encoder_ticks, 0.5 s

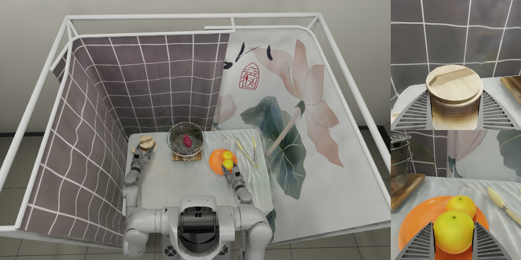R joints -94 2 8 -129 -6 -26 19, 419 -229 58, 83 14 -54, 17 -99 0, 71. L joints 72 12 -15 -109 -9 24 -19, 563 331 93, 90 -13 -42, -14 -99 1, 90. Camera -129 17 1517, 49 -2 -87, -3 -100 0
979,2066,2134,585,1979,1756,2265,71,2871,2187,1873,806,1942,2320,1831,90

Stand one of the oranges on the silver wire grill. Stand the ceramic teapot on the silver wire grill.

973,2047,2128,398,1972,1581,2297,61,2879,2143,1877,632,1946,2479,1921,70
